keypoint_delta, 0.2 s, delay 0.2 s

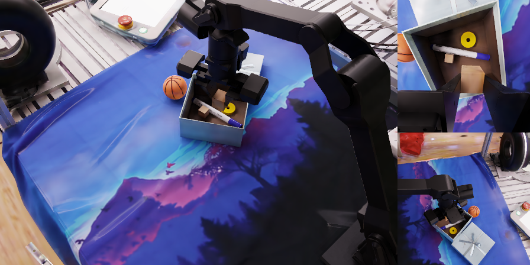R 56 611 553, 3 100 5, 88 0 -47, 26. Camera 711, 1 80 60, 100 -1 0

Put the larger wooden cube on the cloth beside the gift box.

R498493500506499497496499503
